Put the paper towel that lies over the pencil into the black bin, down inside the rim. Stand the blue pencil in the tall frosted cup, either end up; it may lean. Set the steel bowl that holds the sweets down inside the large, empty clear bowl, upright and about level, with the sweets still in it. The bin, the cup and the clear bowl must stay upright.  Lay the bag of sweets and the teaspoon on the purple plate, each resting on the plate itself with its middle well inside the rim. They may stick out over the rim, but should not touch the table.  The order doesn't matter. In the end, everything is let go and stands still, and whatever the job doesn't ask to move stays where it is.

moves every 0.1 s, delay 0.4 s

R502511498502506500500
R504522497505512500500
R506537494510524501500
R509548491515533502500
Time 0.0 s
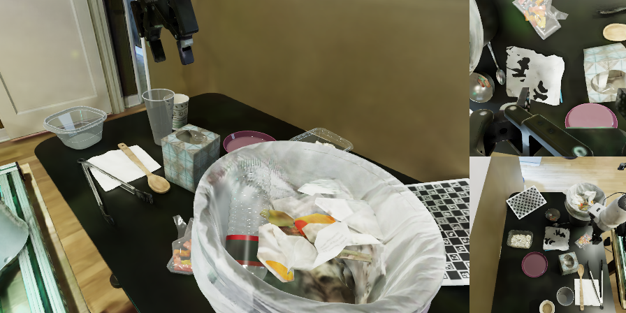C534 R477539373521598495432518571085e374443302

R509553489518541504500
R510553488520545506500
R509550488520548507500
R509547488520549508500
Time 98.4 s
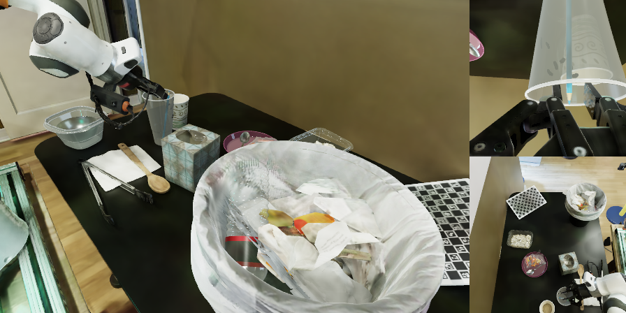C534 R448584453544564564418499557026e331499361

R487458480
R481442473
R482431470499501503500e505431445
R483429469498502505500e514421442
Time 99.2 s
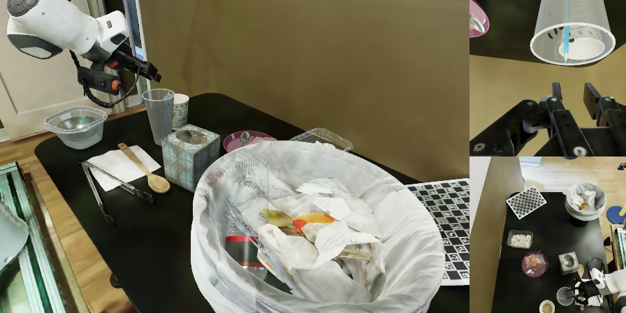C534 R444559446545561566416503554026e329486345

R502501494498503504500
R503503495498503502500
R503501496498503501500
R503501497498503501500
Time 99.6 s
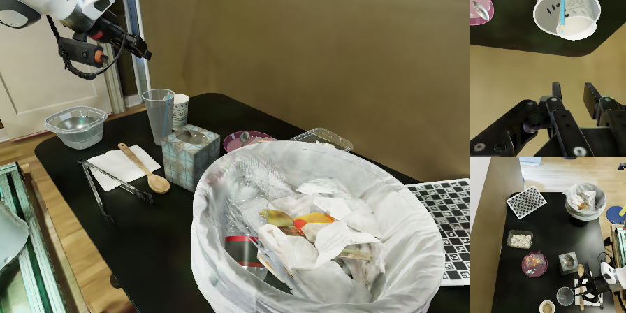C534 R442551443543562566416500554026e331476336

R502501498499503501500
hold
hold
hold
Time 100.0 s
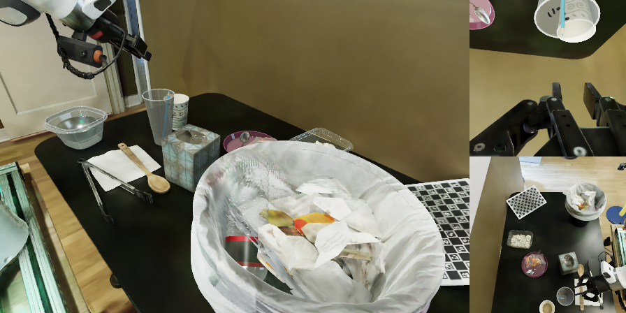C534 R442552442543563564417500556026e333473336

R499499503
R499499503
R500499502
hold
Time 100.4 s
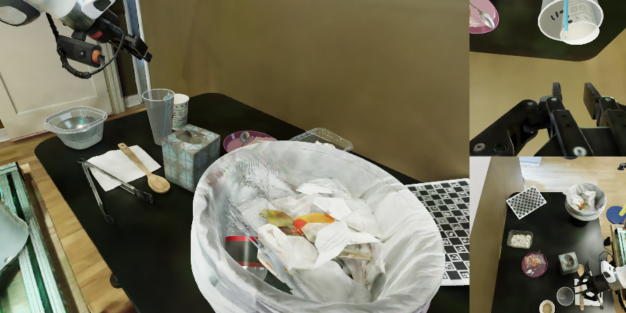C534 R443552441543564563418499557026e334472336

hold
hold
hold
hold
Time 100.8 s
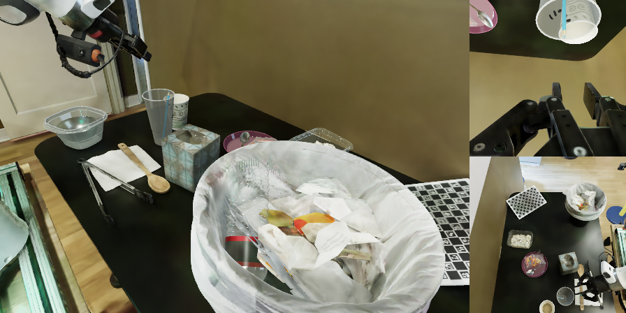C534 R442552442543564564418499557026e334472336

hold
hold
hold
hold
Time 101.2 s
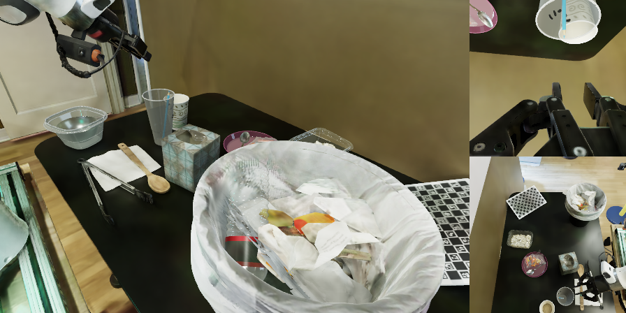C534 R442552442543564564418499557026e334472336

hold
hold
hold
hold
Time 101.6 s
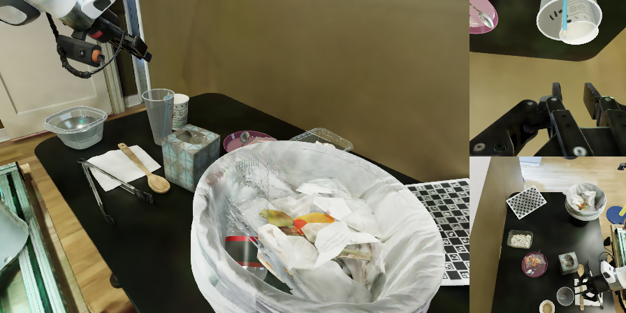C534 R442552442543564563418499557026e334472336

done
